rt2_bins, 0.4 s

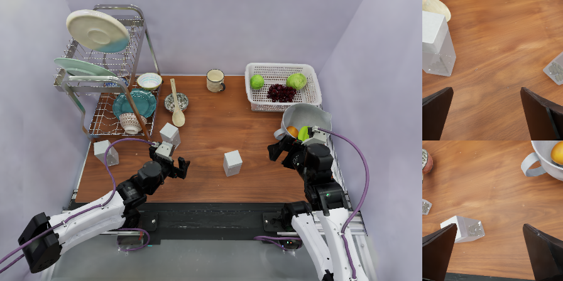R 211 -251 228, 88 16 -45, -6 -90 -42, 86. L 221 130 129, 85 -42 -30, -41 -91 12, 86. Camera -160 5 965, 48 -1 -88, 0 -100 1

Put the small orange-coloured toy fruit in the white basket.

0 151 109 123 112 134 153 0 128 128 128 128 128 128 0
